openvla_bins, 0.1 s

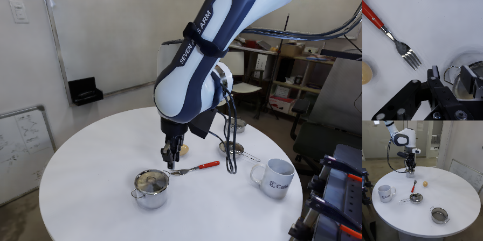R -23 124 633, -3 87 49, -33 45 -83, 35. Camera 513, 5 -88 -47

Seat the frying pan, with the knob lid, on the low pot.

146 125 141 127 134 131 101
